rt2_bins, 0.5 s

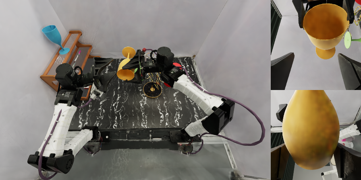R 225 61 421, 1 100 -4, -6 -4 -100, 84. L 241 126 441, 23 -97 1, 2 0 -100, 88. Camera -126 8 851, 51 2 -86, 0 -100 -3

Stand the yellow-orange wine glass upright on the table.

0 128 127 128 128 127 128 76 130 128 126 128 129 128 0
